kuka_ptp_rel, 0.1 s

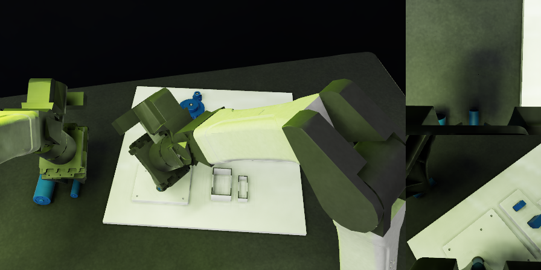R joints 36 107 66 -12 0 -1, 354 5 39, 50 35 -79, 59 -81 1, 13. L joints -11 109 69 -23 0 -1, 400 175 25, 46 -8 -88, -17 -99 0, 30. Camera -131 12 717, 65 -12 -75, -19 -98 0

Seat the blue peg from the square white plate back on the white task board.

R: PTP_REL {A1 0.02, A2 -0.50, A3 -2.02, A4 3.06, A5 0.04, A6 -0.03}
R: GRIP(0.0)
L: PTP_REL {A1 -0.02, A2 0.05, A3 0.03, A4 -0.02, A5 -0.01, A6 -0.02}
L: GRIP(30.1)
